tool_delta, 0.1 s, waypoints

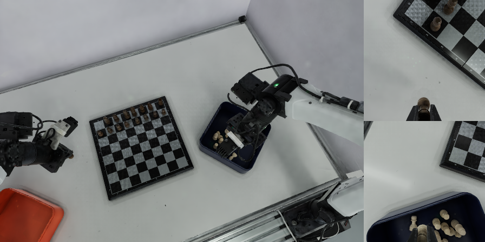R 144 659 193, -39 86 -33, -66 -1 75, 10. L -348 684 183, 18 94 27, 86 -2 -52, 11. Camera 771, 0 92 39, 100 0 0

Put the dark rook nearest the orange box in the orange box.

R519512500500501502490 L489504479502507504489
